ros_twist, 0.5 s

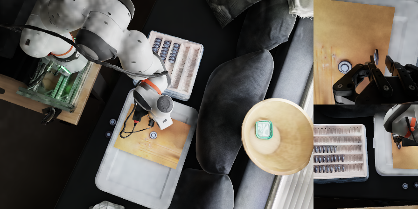R 448 -108 -123, -17 -1 -99, -7 100 0, 32. Camera 553 -318 1200, -7 20 -98, 94 34 0

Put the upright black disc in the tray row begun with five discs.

twist: {linear: {x: 0.000, y: 0.001, z: 0.000}, angular: {x: 0.00, y: 0.00, z: 0.00}}
gripper: {position: 0.032}
